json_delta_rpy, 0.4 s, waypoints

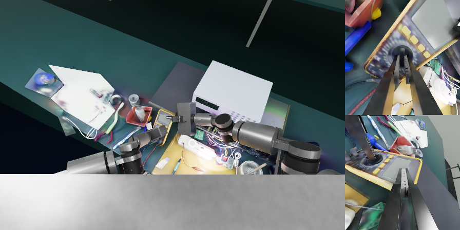R 458 18 133, 34 73 -59, 84 4 54, 0. L 406 70 82, 53 -29 -80, 18 -88 44, 8. Base. Camera 83 2 869, 47 0 -88, 0 -100 0

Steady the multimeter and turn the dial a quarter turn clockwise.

{"right": {"position": {"x": -0.1, "y": 0.0, "z": -0.6}}, "left": {"position": {"x": 0.9, "y": 1.1, "z": -0.3}, "rotation": {"roll": 17.3, "pitch": -4.8, "yaw": -25.2}, "grip": 0.06}}
